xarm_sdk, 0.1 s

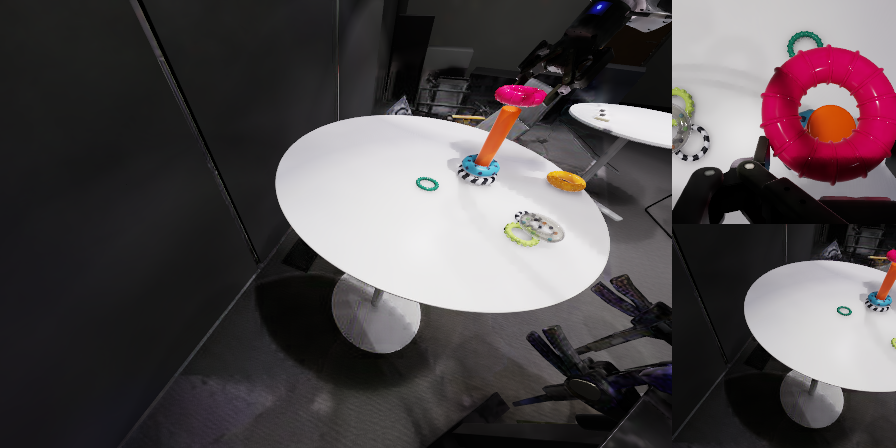R 654 -132 216, 8 48 -87, 98 -21 -3, 85. Camera 348 501 364, 62 -30 -73, -43 -90 1
arm.set_servo_cartesian([653.8, -132.3, 215.7, -178.1, -29.2, 77.2])
arm.set_gripper_position(816)

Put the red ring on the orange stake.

arm.set_servo_cartesian([660.9, -138.2, 212.5, -179.5, -30.0, 79.3])
arm.set_gripper_position(559)
